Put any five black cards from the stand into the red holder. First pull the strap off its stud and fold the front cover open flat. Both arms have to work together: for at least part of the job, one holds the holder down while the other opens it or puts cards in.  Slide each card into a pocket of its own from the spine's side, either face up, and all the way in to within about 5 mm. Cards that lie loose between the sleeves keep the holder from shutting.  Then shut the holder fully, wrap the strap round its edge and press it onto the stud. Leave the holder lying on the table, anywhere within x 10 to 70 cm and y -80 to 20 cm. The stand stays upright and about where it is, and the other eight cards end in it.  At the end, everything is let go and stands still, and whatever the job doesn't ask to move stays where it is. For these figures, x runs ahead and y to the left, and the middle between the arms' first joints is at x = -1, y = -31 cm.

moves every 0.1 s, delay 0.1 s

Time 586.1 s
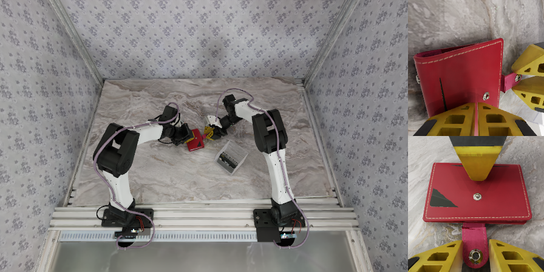C560 R505734384423559475469500595021 L490731380561577520574436521000

R473483495501504498500 L498504496
R471484495501503499500 L498504496
R471485494 L498504496
R469487494502500503500 L498504496
R467488494502500504500 L498504496
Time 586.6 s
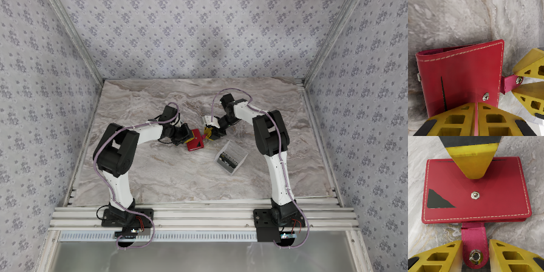C560 R504733384428567480476503597021 L490731380561577520574436521000

R466490494503499504500 L498504496
R465491494503499505500 L498504496
R465491494504498506500 L498504496
R466491494504497507500 L498504496
R466491495504496507500 L499504496
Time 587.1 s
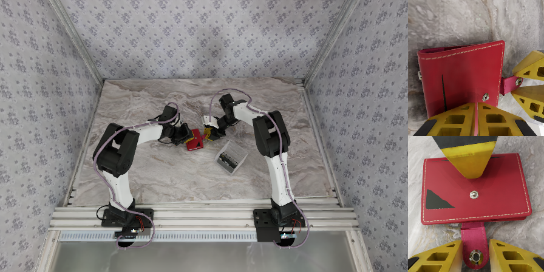C560 R504733383430570483481505598021 L489731380561577520574436522000

R466491494504495507500 L499504496
R466491494504495507500 L498504496
R466491494504495507500 L498504496
R466491495504494508500 L498504496
R466491495504494508500 L499504496
R466491494504494508500 L498504496
R466491494504494508500 L498504496
R466491494504494508500 L498504496
R466491495504494508500 L499504496
R466491494504494508500 L499504496
R500500500500500500500 L499504496
L498504496
R498500499 L498504496
R497500500 L498504496
R498499499504494502500 L498504496
R498498499507489503500 L499504496
R497497499507490503500 L499504496
R497495499504492502500 L499504496
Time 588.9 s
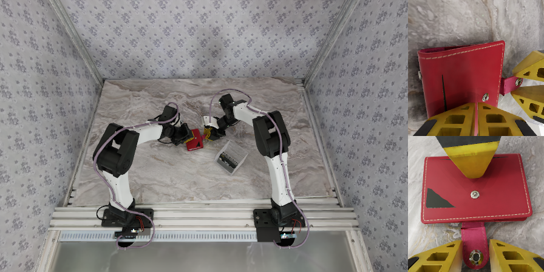C560 R504733383430570483478502598021 L489731380561577520574436522000

R496493499502496501500 L498504496
R495491498 L498504496
R493489498499499501500 L498504496
R491487498 L498504496
R489486497500500501500 L498504496
R487485497500501501500 L499504496
R487485497 L499504496
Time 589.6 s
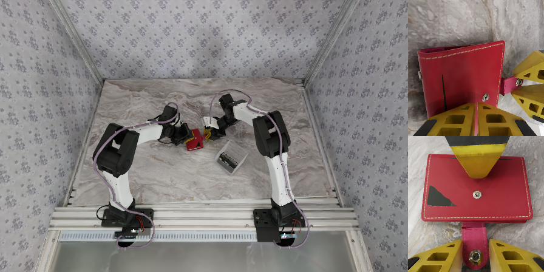C560 R504733383431570483475499597021 L489731380561577520574436522000

R487485497 L499504496
R487485497 L498504496
R487485497500500503500 L498504496
R488486497500500504500 L498504496
R488486497500499505500 L499504496
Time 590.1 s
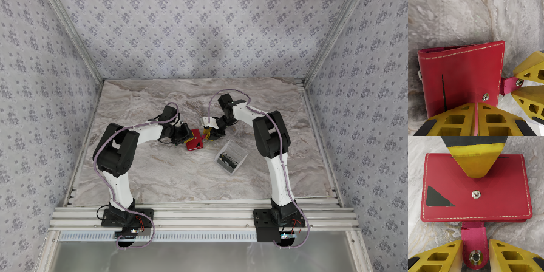C560 R504733383433573484477500597021 L489731380561577520574436522000

R488486497500499505500 L498504496
R489487497499498506500 L498504496
R489487497500498506500 L498504496
R489487497500498506500 L499504496
R489487498500497506500 L499504496
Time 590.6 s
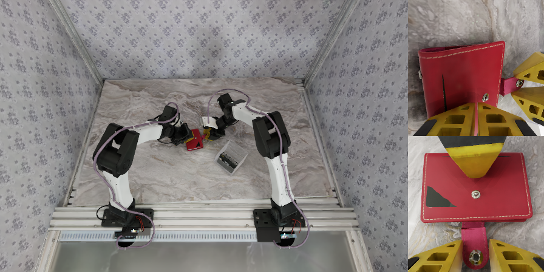C560 R504733383434573485478501598021 L489731380561577520574436522000

R490487497500497506500 L498504496
R489487498501497507500 L498504496
R489487498501497507500 L499504496
R489487498501497506500 L499504496
R490487498501497506500 L498504496
R490487498501497506500 L498504496
R493493499501498503515 L499504496
R497499500501500500516 L499504496
R501502503502500499509 L499504496
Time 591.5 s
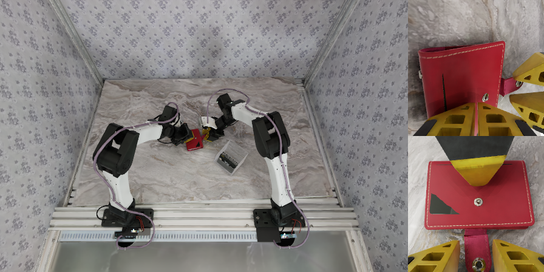C560 R501732381432571482477502597031 L489731380561577520574436522000

R514507513503503497500 L498504496
R521509518503504496500 L498504496
R522510519504505495500 L499504496
R529505520505501495500 L499500497498506501500
R535501522505497495500 L500496498498511501500
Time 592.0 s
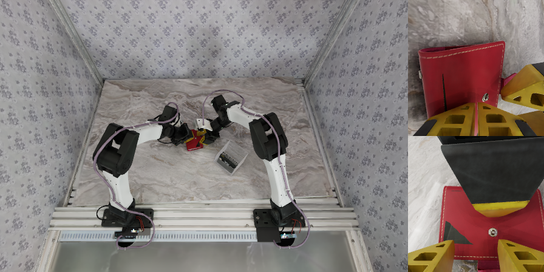C560 R497730378431569479474503597035 L489731380561577520574436522000

R537498520506493494495 L499493497498511501500
R534499514505490494495 L498491495497509500500
R528511503486507488495 L495491493498506499500
R524521497468526483500 L493492492498504499500
R521528497454542479500 L493495492498503499500
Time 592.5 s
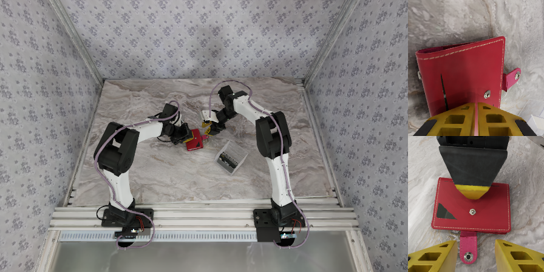C560 R503721384431570481476503597030 L489731379560578515577438516000

R520529500447552477500 L493498492498503499500
R519529502445556476495 L493502491498502499500
R518528503446555476495 L493504491
R518528503457543479500 L493505491
R518528504456545479500 L493505491497501501500
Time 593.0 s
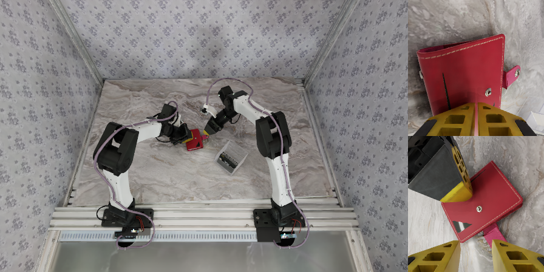C560 R504722383432570479534556576026 L488731379563576515575436514000

R518528505452549478500 L493505491497501502500
R518531505462539481500 L493505491497501502500
R518534506475525485500 L493505491497501502500
R517537506486514489500 L493505491497501502500
R517537506491508490500 L493505491496501502500
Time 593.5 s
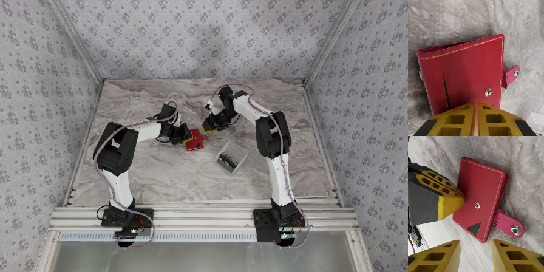C560 R504722382432570479562571534026 L488731379563576515575435514000

R517535506494505491500 L493505491496501502500
R518535505496503492500 L493505491496501502500
R518533506497502492500 L493505491496501502500
R518533506497502492500 L493505491496501502500
R518533506497502492500 L493505491496501502500
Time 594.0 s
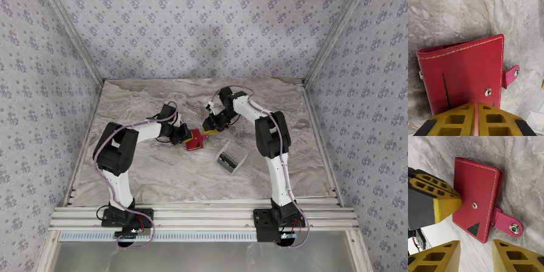C560 R504723382432570478564571528026 L488731379563576515575435514000

R516529506498501493500 L493505491496501502500
R512519505500501495500 L493505491496501502500
R506508502502499497500 L493505491496501502500
L493505491496501502500
L493505491496501502500
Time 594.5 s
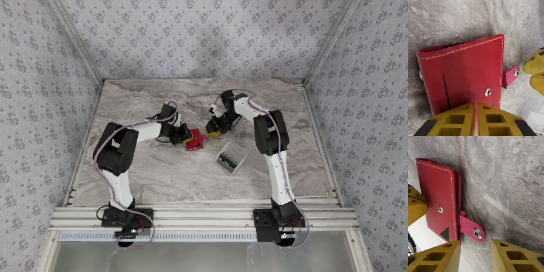C560 R508731384436574478570567525026 L488731379563576515575435514000

R499499499 L493505491496501502500
R499498498 L493505491497501502500
R499498499 L493505491496501502500
R499498499 L493505491496501502500
R499498499 L493505491496501502500
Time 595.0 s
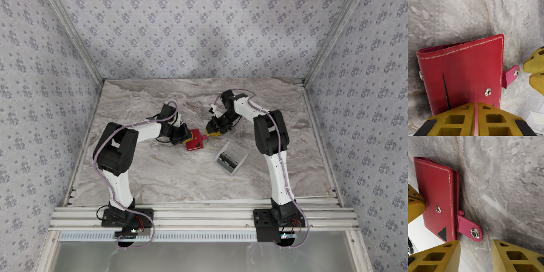C560 R509732384437574478570567526025 L488731379563576515575435514000

R499498499 L493505491496501502500
L493505491496501502500
L493505491496501502500
R500498500 L493505491496501502500
R498500500 L493505491496501502500
R497502499 L493505491496501502500
R496504499 L493505491496501502500
R495505499 L493505491496501502500
R492503499 L493505491496501502500
R489502499 L493505491496501502500
R487502497 L493505491496501502500
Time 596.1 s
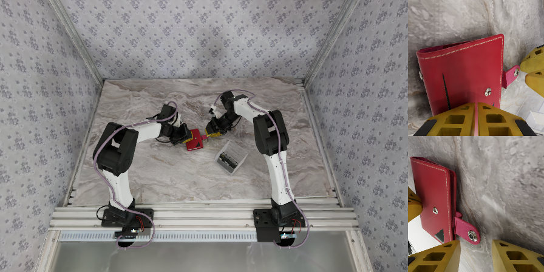C560 R508733384437574478569567527025 L488731379563576515575435514000

R487502497 L493505491496501502500
R489501498 L493505491496501502500
R492500499 L493505491496501502500
R493496499 L493505491496501502500
R493493498 L493505491496501502500
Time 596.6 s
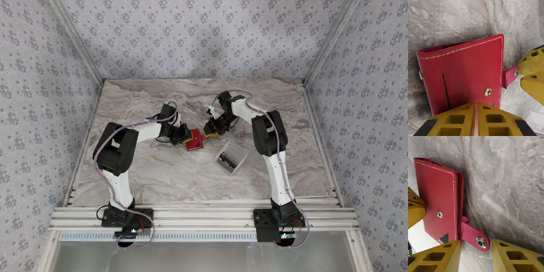C560 R506733383437574478569567527025 L488731379563576515575435514000

R491489498 L493505491496501502500
R489485498 L493505491496501502500
R487482497 L493505491496501502500
R485478497 L493505491496501502500
R485478497 L493505491496501502500
